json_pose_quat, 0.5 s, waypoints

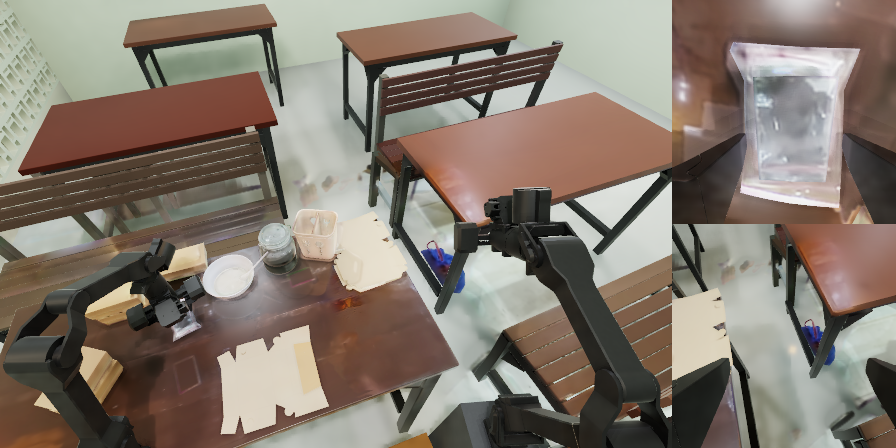R 354 -407 275, 76 -1 -65, -2 -100 -1, 86. L 336 379 27, 0 0 -100, -51 86 0, 60. Camera -111 -55 854, 67 -2 -75, -6 -100 -3
{"right": {"position": [0.354, -0.407, 0.275], "rotation": [0.001, 0.907, -0.013, 0.420], "gripper": 0.086}, "left": {"position": [0.336, 0.379, 0.027], "rotation": [0.001, -0.262, 0.965, -0.002], "gripper": 0.060}}

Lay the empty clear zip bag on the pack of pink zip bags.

{"right": {"rotation": [0.001, 0.907, -0.013, 0.421]}, "left": {"position": [0.337, 0.379, 0.043], "gripper": 0.069}}
